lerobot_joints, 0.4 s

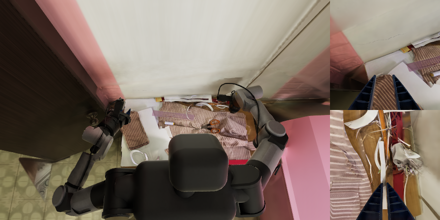R joints -54 -51 55 -52 105 -60 23, 469 -349 33, 13 4 -99, 97 -21 12, 6. L joints 9 53 0 -128 -133 -46 -95, 404 266 191, 73 -29 -62, -37 -93 0, 29. Camera 10 47 1307, 33 1 -94, -2 -100 -2
{"right_j1.pos": -53.9, "right_j2.pos": -51.1, "right_j3.pos": 55.1, "right_j4.pos": -52.4, "right_j5.pos": 104.6, "right_j6.pos": -60.3, "right_j7.pos": 22.7, "right_grip.pos": 6, "left_j1.pos": 8.7, "left_j2.pos": 53.1, "left_j3.pos": -0.4, "left_j4.pos": -127.5, "left_j5.pos": -132.7, "left_j6.pos": -45.5, "left_j7.pos": -95.0, "left_grip.pos": 29}

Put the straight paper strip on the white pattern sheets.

{"right_j1.pos": -53.7, "right_j2.pos": -57.0, "right_j3.pos": 54.6, "right_j4.pos": -62.1, "right_j5.pos": 104.7, "right_j6.pos": -63.6, "right_j7.pos": 27.2, "right_grip.pos": 2, "left_j1.pos": 8.7, "left_j2.pos": 53.1, "left_j3.pos": -0.4, "left_j4.pos": -127.5, "left_j5.pos": -132.7, "left_j6.pos": -45.6, "left_j7.pos": -95.0, "left_grip.pos": 30}
